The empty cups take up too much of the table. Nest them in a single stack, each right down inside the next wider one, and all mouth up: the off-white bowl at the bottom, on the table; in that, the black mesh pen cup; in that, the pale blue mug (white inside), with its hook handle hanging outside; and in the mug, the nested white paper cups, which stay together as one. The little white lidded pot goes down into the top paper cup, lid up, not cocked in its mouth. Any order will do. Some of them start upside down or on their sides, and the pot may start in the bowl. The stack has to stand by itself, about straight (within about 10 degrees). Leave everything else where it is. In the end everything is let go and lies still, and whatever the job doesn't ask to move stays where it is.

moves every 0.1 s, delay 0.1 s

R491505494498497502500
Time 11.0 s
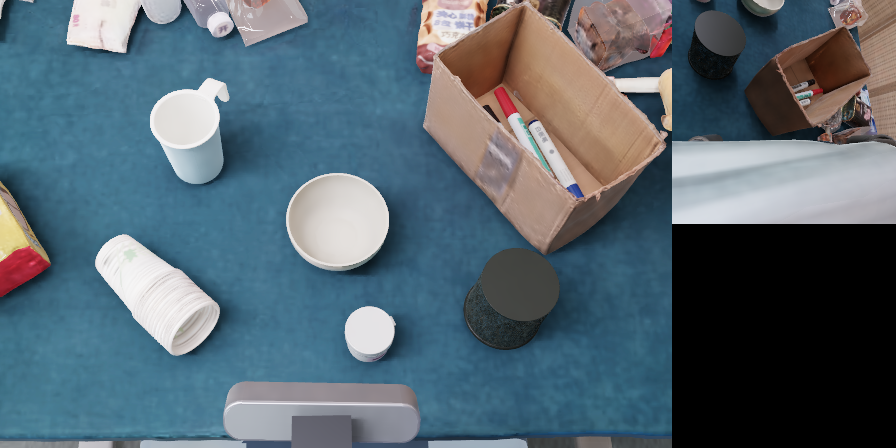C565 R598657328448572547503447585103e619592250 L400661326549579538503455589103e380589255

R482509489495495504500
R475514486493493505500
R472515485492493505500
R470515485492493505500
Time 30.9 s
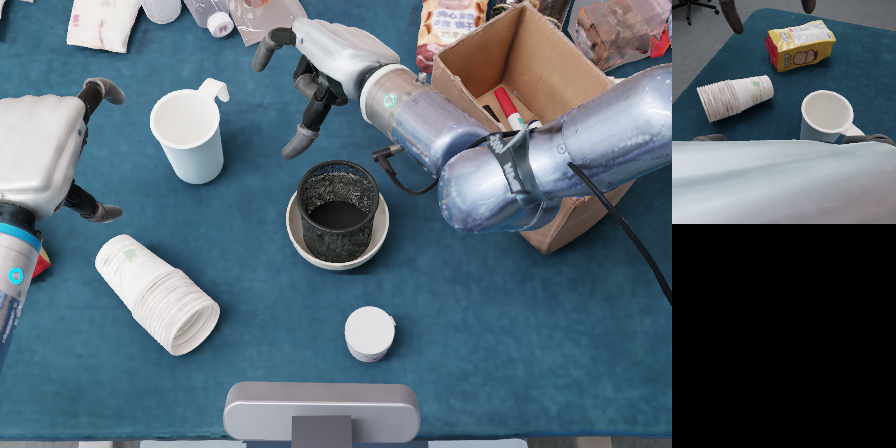C565 R483669362428566477467496594096e557583312 L444662343549579537502456590096e392609289

R472510505502493491500 L491499500
R471512509504493488500 L498500500
R471509505503494491500
R474510503502495492500
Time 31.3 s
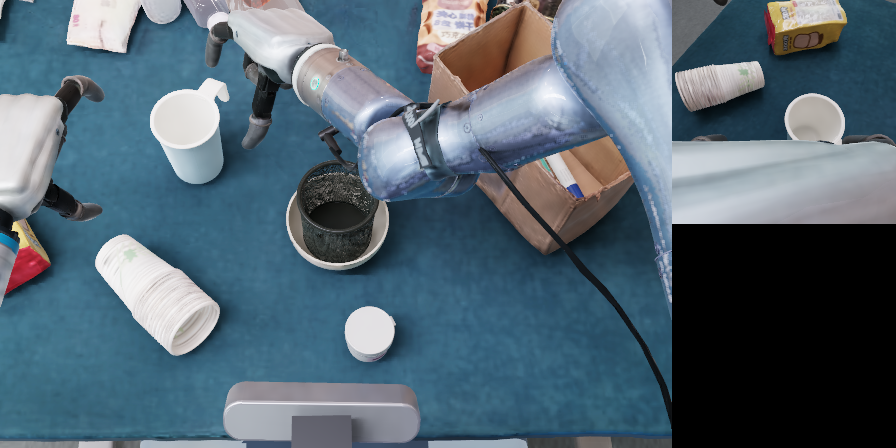C565 R471672366440576475458497591096e543583311 L442662343549579538503455589096e391607287

R478512505502495492500
R479510503502495493500
R484509502501496494500
R488506501501498496500
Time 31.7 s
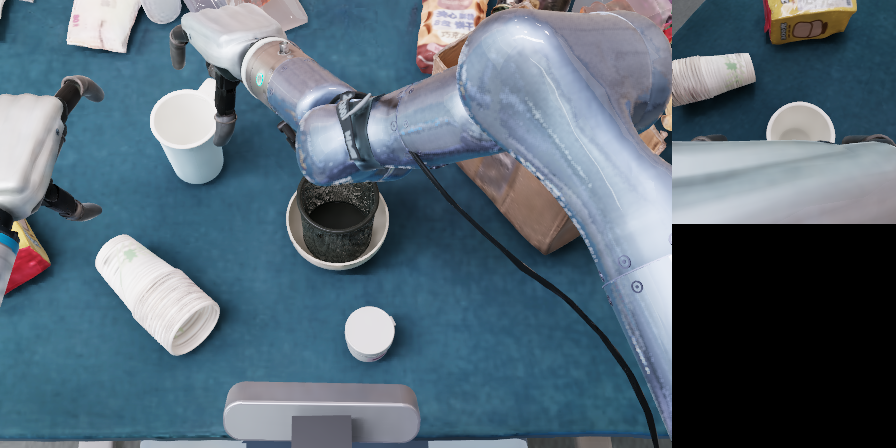C565 R464676368450582474453498588096e533585309 L442662343548579538503455589096e391607287

R492507501501498497500
R493508501
R494507501500499498500
R495506500500499498500
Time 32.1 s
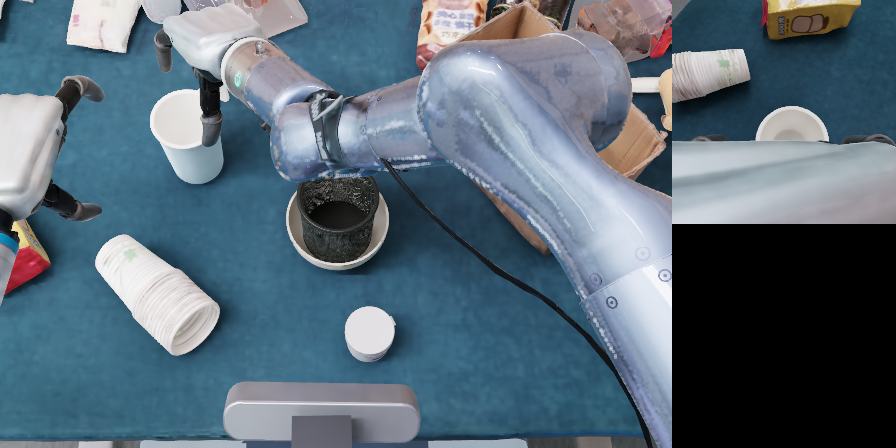C565 R461678369454585475450499587096e528587308 L442662343548579538503455589096e391607287

R495506500500498498500
R495506500
R495505500500499498500
R497504499
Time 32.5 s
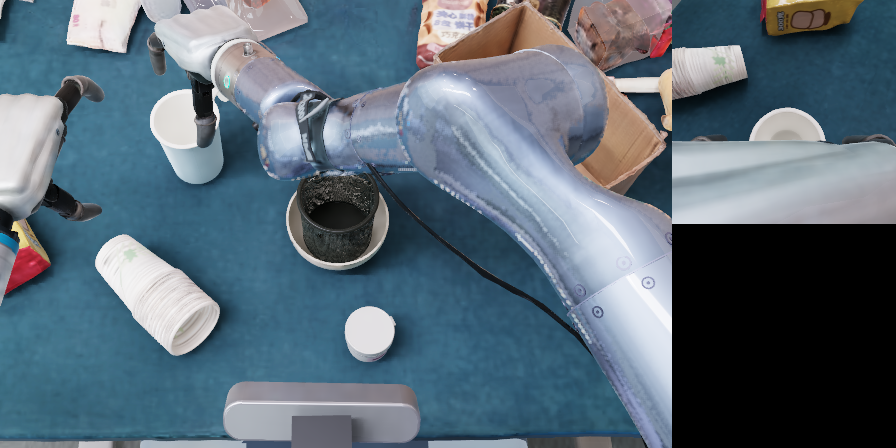C565 R459680370457586474449500586096e526589307 L442662343548579538503455589096e391607287

R498502499
hold
hold
hold
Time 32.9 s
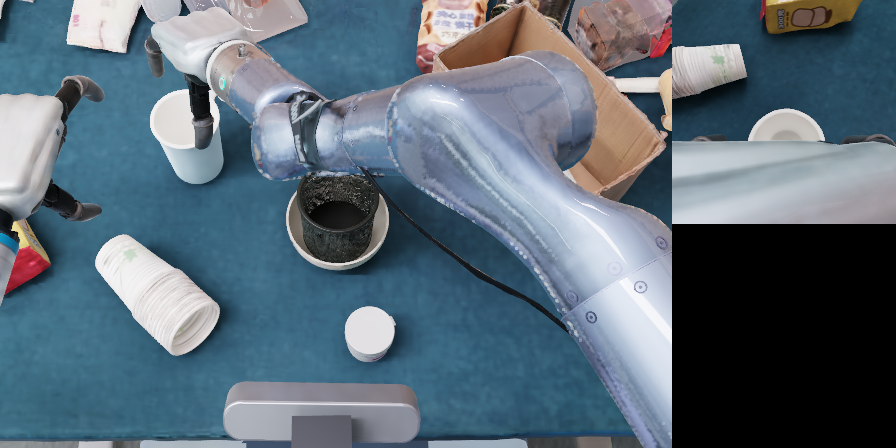C565 R459680369457587474449500586096e525591306 L442662343548579538503455589096e391607287

R500510500
R500519500500501500500
R501524498
R501523499
R501513501
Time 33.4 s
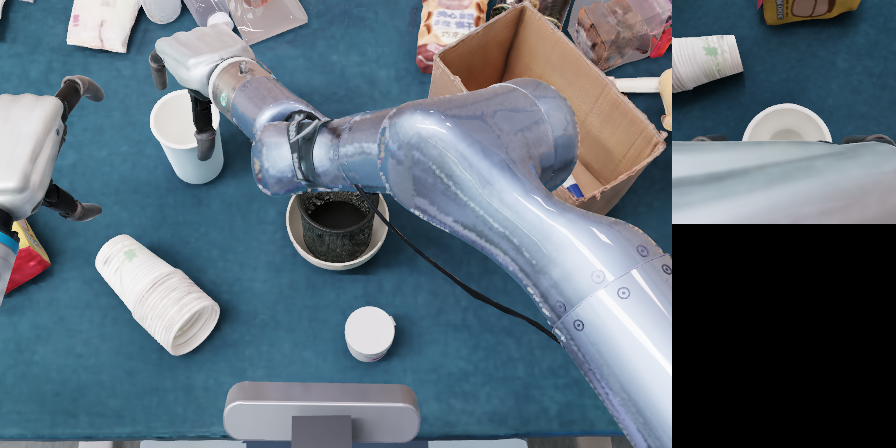C565 R459688370457587475449500586096e524596306 L442662343548579538503455589096e391607287

R500505499
R499499501501500501460
R500499500501500501460
R501501499500500500460
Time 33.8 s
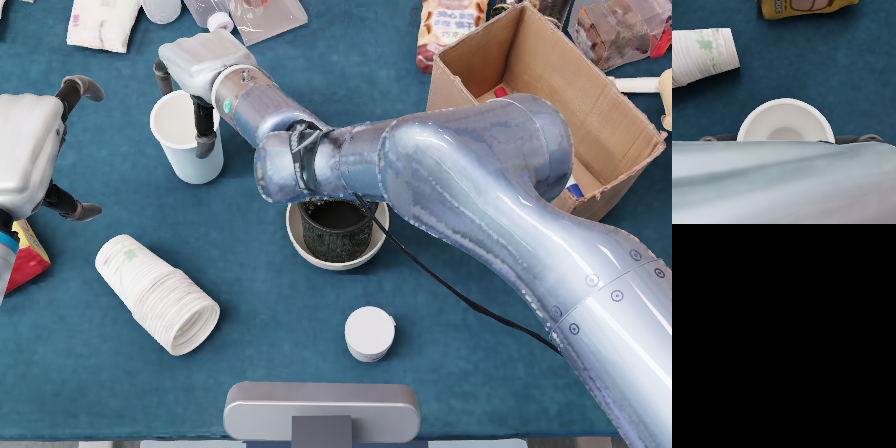C565 R459689370457587475449499586074e524599306 L442662343548579538503455589096e391607287

R500501499499500500460
R500501499499500500460
R500501499500500500460
R500490499
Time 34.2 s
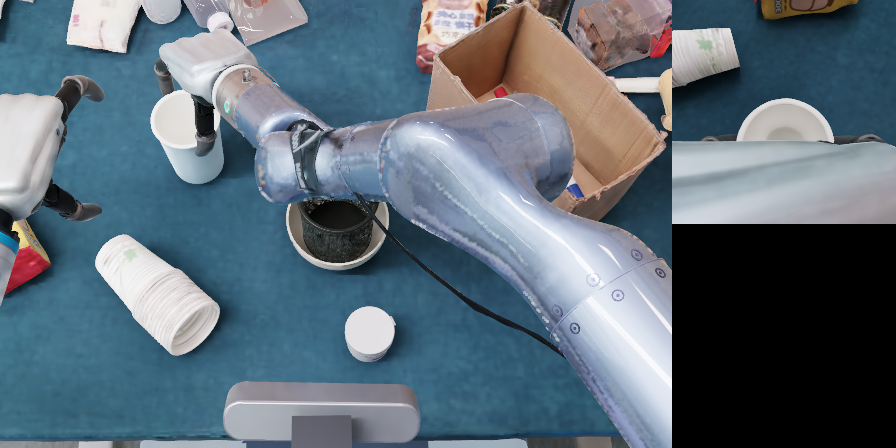C565 R459689370457587475450499586074e525597306 L442662343548579538503455589096e391607287

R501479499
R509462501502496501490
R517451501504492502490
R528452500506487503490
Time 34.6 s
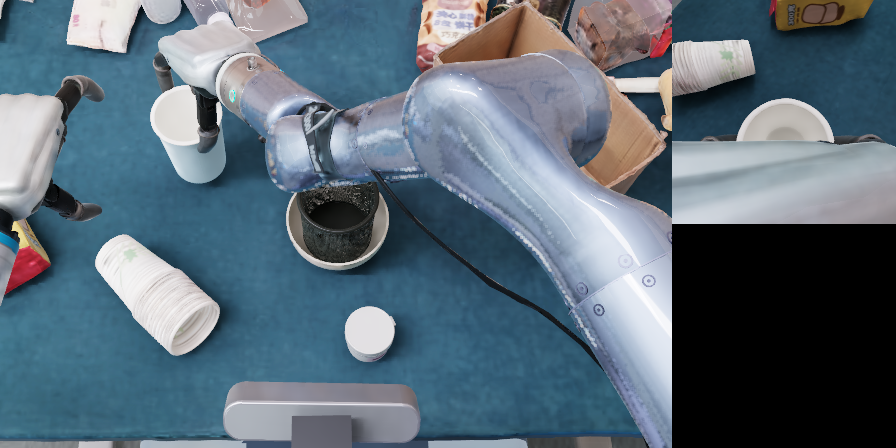C565 R463678366458586472444500583067e534588309 L442662343548579538503455589096e391607287

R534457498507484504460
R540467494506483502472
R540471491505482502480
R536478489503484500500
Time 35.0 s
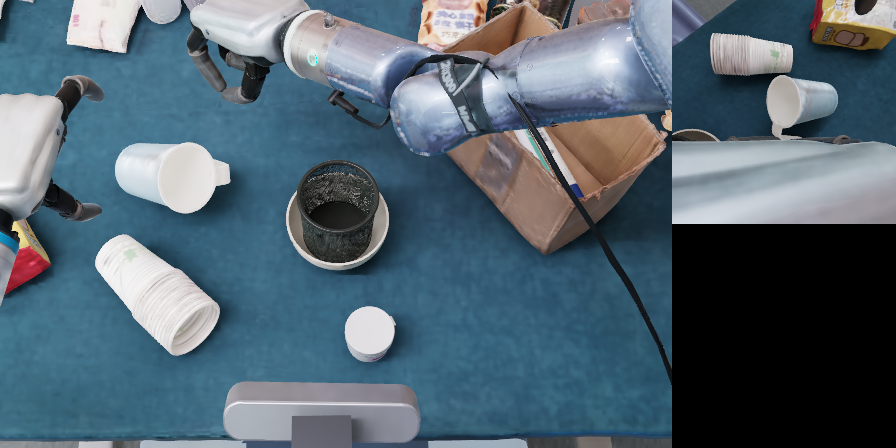C565 R476663362461586467425491565000e558581312 L442662343548579538503455589096e391607287

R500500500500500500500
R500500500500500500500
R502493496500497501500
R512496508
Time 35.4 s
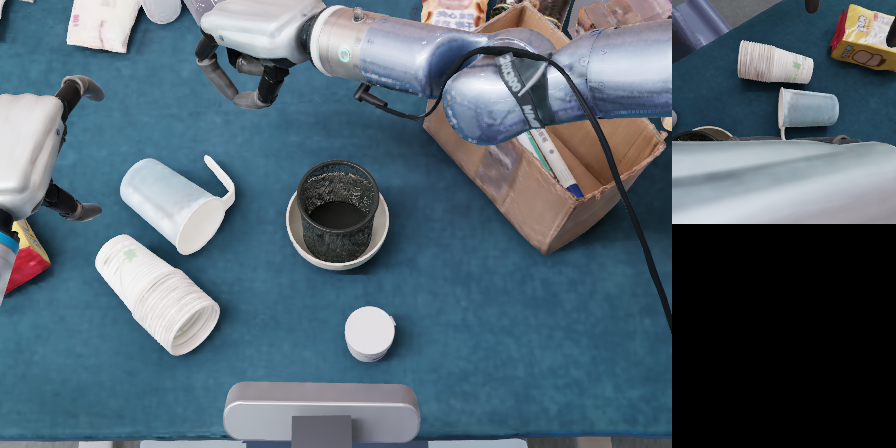C565 R479661361463586465422491562000e568583311 L442662343548579538503455589096e391607287

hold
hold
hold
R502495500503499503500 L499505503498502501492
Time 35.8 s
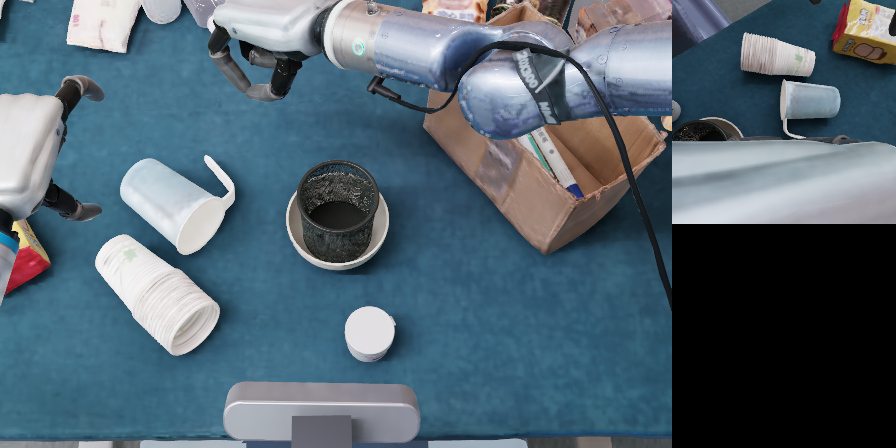C565 R480661361463586465422491562000e571584311 L442662343548579538503455589096e391605288

R503491499505499506500 L499509506496505502492
R506487498508499511500 L497516510494509505500
R507482498511499515500 L497521512493512507500
R508482497512499516500 L496523513492513509500
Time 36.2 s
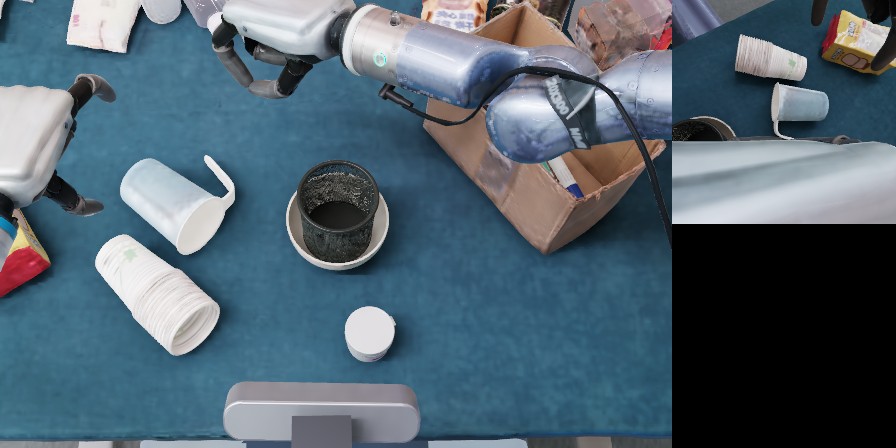C565 R481656360451583474423474558000e579590309 L443667346549583526516462591095e392598291

R507481496512498516500 L496523514491514509500
R507481496512498516500 L496523515491514508500
R508481497512498515500 L496524515492514509500
R508482496512498515500 L496524514492514509500
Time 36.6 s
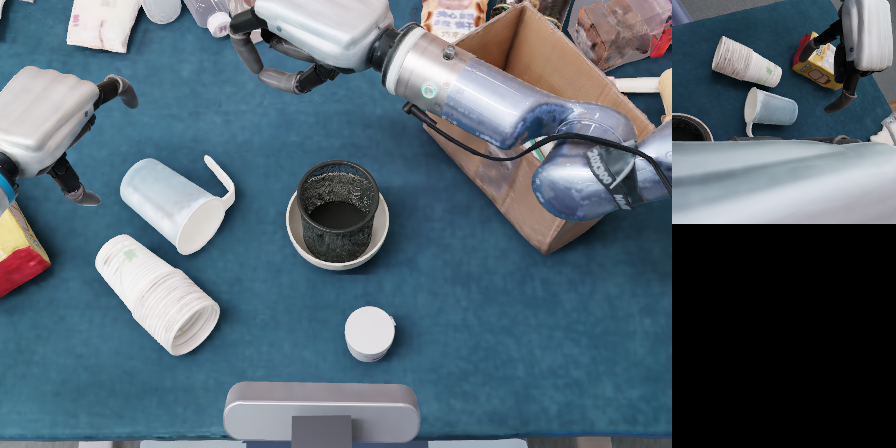C565 R484648358434573485431448550000e586601305 L442677352543590505538477590095e396589296

R508482496512498516500 L496524514492514508500
R506484495511498515540 L496524513493513508500
R505486496509498512540 L497522510494511507500
R503488496507498510540 L498518508495509506500
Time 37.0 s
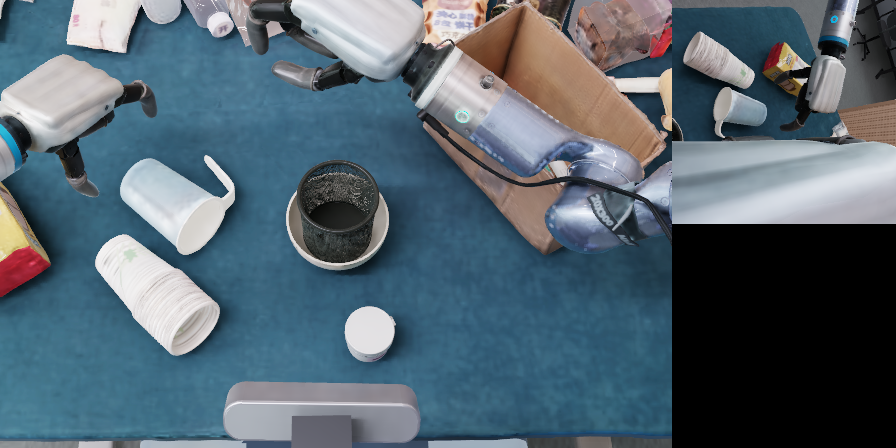C565 R487641356420560493443428539030e587610302 L442686357535593488555490583095e401588301

R502494498505500505540 L498510505498505504500
R501495497504500505540 L499508502499503502500
R502492498505499507538 L500510501498503501500
R502492498505499507524 L500510501499503502500
